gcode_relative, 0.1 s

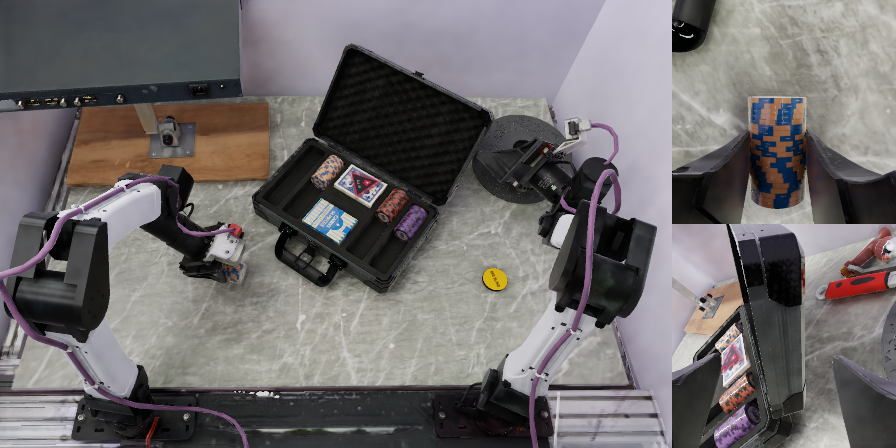R 447 -341 161, 83 56 -2, 42 -63 -66, 84. L 265 171 45, -16 -67 -73, -95 30 -7, 40. Camera -180 -10 958, 51 -3 -86, -1 -100 2

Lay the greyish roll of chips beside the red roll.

T1 G91 G1 X0.0 Y0.0 Z-0.3 A0.0 B0.0 C0.0 S85.1
T2 G91 G1 X3.0 Y-1.5 Z15.9 A-0.4 B-1.6 C1.3 S26.2
